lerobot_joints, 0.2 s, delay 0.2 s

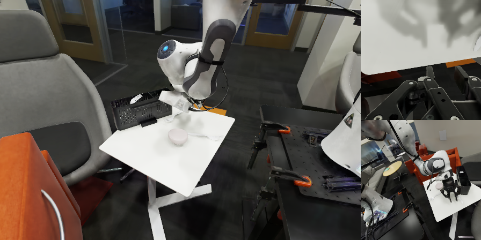R joints 17 50 -35 -119 -13 152 119, 469 -271 60, -26 -48 -84, 88 -48 0, 35. Camera 409 478 536, 13 -79 -60, -98 -19 3
{"j1.pos": 17.0, "j2.pos": 50.3, "j3.pos": -35.3, "j4.pos": -119.1, "j5.pos": -12.8, "j6.pos": 151.6, "j7.pos": 119.0, "grip.pos": 40}

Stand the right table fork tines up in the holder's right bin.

{"j1.pos": -7.0, "j2.pos": 42.1, "j3.pos": -19.5, "j4.pos": -119.4, "j5.pos": -2.8, "j6.pos": 158.8, "j7.pos": 97.5, "grip.pos": 34}
